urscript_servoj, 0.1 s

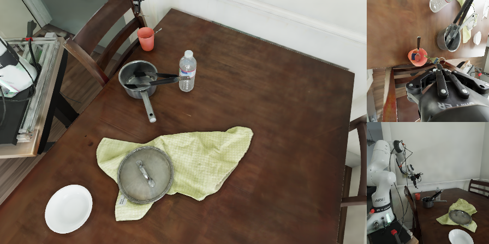R joints 37 24 -4 -106 -20 104 -110, 480 214 196, -13 -53 -84, -42 -74 53, 2. Camera 590 -560 705, 6 45 -89, 100 -7 3
servoj([0.6503, 0.4135, -0.0655, -1.8496, -0.3555, 1.8151, -1.9137])
rq_move(251)

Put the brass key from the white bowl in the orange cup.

servoj([0.6476, 0.4143, -0.0628, -1.8476, -0.3498, 1.8137, -1.9264])
rq_move(254)
